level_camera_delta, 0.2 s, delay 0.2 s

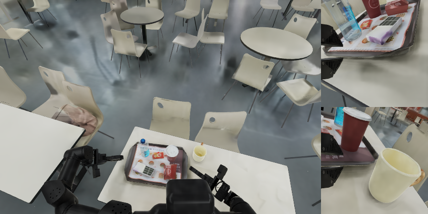R 200 1108 403, -52 51 68, 64 77 -9, 23. L -298 1106 483, 74 59 32, -64 76 9, 23. Camera 1170, -1 75 66, 100 1 0

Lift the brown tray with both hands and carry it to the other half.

done
